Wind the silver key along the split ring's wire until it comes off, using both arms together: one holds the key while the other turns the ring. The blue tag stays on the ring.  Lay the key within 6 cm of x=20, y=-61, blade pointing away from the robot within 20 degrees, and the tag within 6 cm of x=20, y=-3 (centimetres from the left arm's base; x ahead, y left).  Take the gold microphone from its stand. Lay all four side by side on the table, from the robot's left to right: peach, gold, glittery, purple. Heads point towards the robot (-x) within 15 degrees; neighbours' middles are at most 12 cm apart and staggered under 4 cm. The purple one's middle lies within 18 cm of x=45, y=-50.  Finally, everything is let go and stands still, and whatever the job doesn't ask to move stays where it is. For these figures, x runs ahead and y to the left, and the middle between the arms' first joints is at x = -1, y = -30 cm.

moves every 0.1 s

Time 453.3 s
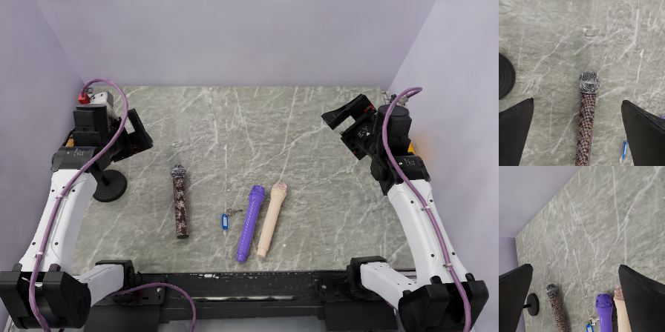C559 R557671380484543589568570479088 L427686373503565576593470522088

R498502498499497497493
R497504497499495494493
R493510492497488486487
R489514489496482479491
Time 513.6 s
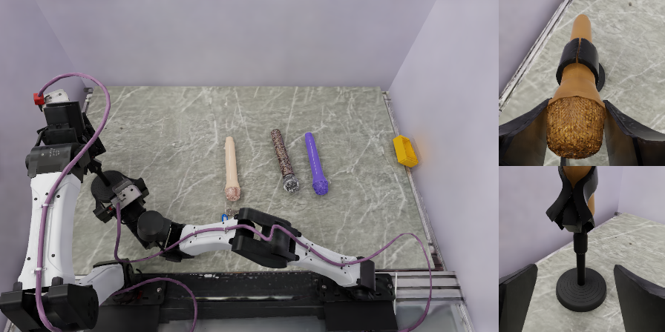C559 R410699349433479571573499568078 L399677363455563563583503555049

hold
hold
hold
hold
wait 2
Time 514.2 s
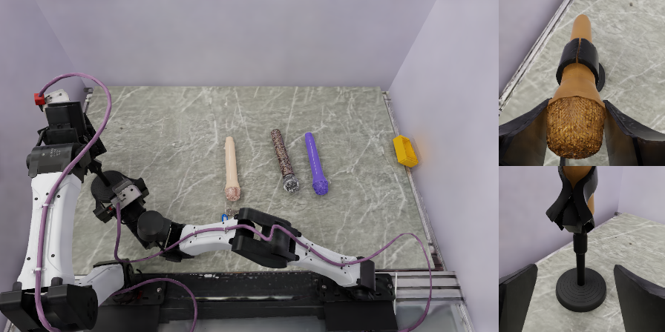C559 R410699349433479571573499568078 L399677362454563563583504556049

hold
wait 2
R495498503
R490496506
R483492511500501500500
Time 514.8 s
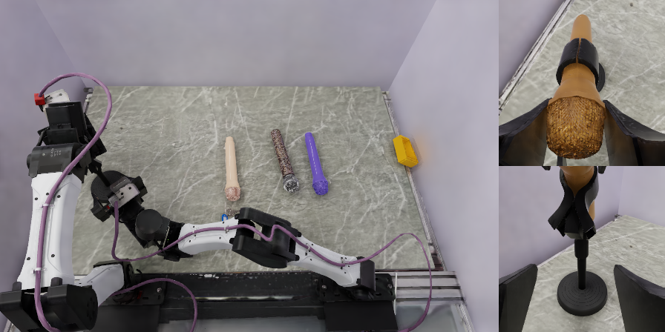C559 R409694349433477571573500568078 L399677362454563563582504556049

R479496516
R480513519499502496500
R482533521498502492500
R483544520497501489500
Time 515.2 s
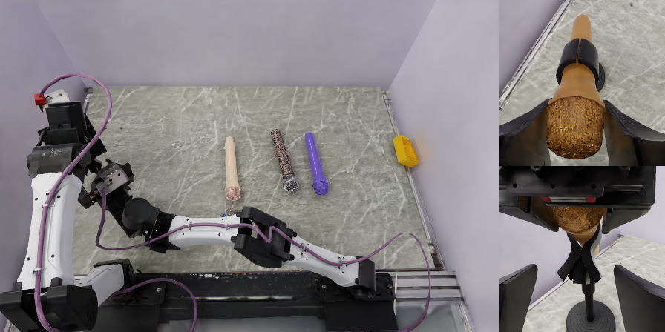C559 R404684353436472572574504567078 L399677362454563563582504556049

R484542519498500490500
R484534517498500492500
R484528517498499493500
R485528515498499494500
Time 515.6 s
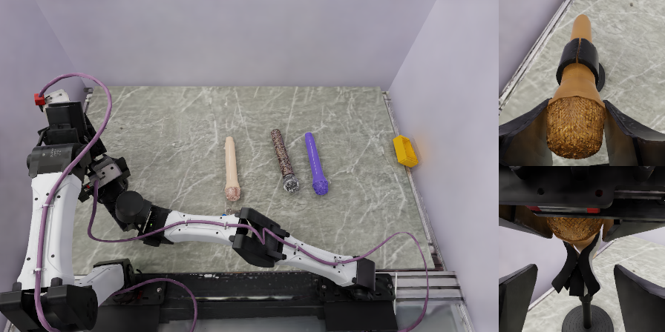C559 R401683357437473573575503566078 L399677362454563563582504556049

R486532514498498493500
R488537510498498492500
R490541507498498492500
R492541504498498492484
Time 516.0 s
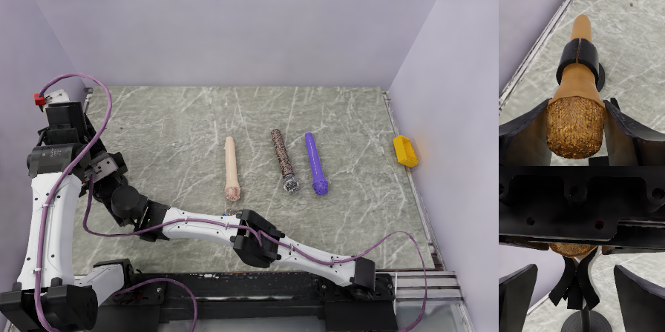C559 R399683360437475573575502566076 L399677362454563563582504556049

R493537503498498493484
R494533503499498495489
R494532503499497495500
R495529503499498496500
